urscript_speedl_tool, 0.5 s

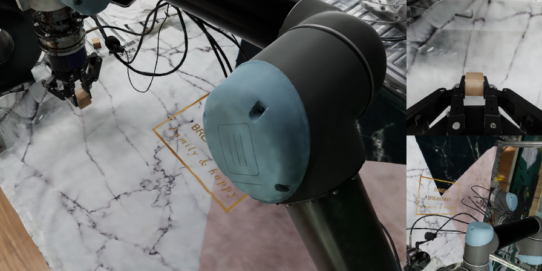R -250 683 602, 0 100 0, 70 0 72, 30. Camera 728, 3 81 59, 100 -4 0

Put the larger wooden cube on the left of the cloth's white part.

speedl(in_tool([0.000, -0.004, 0.015, 0.00, 0.00, 0.00]), a=5)
rq_move(255)
